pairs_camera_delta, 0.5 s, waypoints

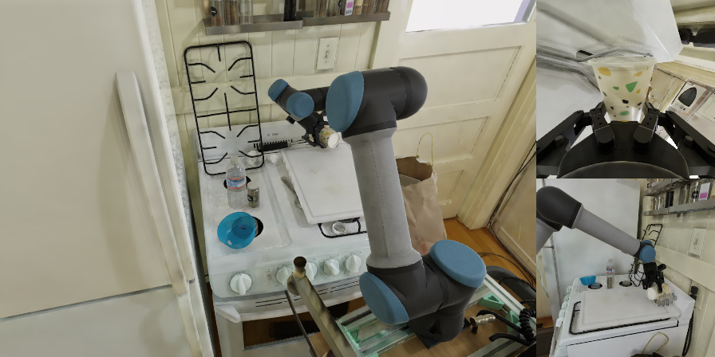R 231 -154 1328, 70 51 50, 60 -80 -2, 67. Camera 831, 0 -78 -62

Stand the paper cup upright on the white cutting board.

position x=-6 y=-2 z=+9 rotation rx=-0.2 ry=+0.0 rz=-0.1
